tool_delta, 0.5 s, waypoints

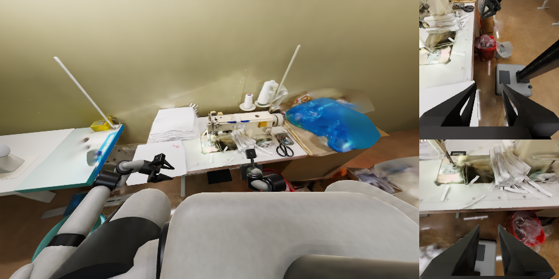R 182 573 319, -6 72 70, 100 0 10, 35. L -195 522 262, 78 62 6, 6 1 -100, 49. Base. Camera 669, -1 74 68, 100 2 0

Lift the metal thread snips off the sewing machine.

R500500500500500500501 L500500500500500500501 B523506491
